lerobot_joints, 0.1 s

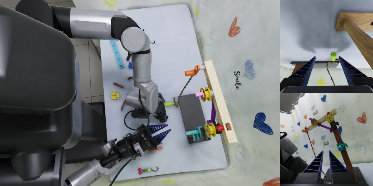R joints 8 -22 32 -90 -22 -53 -82, 371 -125 227, 85 27 45, 43 -85 -31, 22. L joints -93 16 -113 -84 50 55 152, 409 -9 26, 41 1 -91, -3 100 0, 83. Camera 254 -169 970, 3 27 -96, 99 -12 0
{"right_j1.pos": 8.0, "right_j2.pos": -21.9, "right_j3.pos": 32.4, "right_j4.pos": -89.6, "right_j5.pos": -22.4, "right_j6.pos": -52.7, "right_j7.pos": -82.2, "right_grip.pos": 21, "left_j1.pos": -92.8, "left_j2.pos": 16.1, "left_j3.pos": -113.4, "left_j4.pos": -84.1, "left_j5.pos": 50.4, "left_j6.pos": 54.5, "left_j7.pos": 151.9, "left_grip.pos": 80}

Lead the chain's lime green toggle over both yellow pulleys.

{"right_j1.pos": 8.0, "right_j2.pos": -21.9, "right_j3.pos": 32.4, "right_j4.pos": -89.6, "right_j5.pos": -22.4, "right_j6.pos": -52.7, "right_j7.pos": -82.2, "right_grip.pos": 21, "left_j1.pos": -91.3, "left_j2.pos": 16.0, "left_j3.pos": -112.5, "left_j4.pos": -82.8, "left_j5.pos": 49.3, "left_j6.pos": 54.9, "left_j7.pos": 153.2, "left_grip.pos": 81}
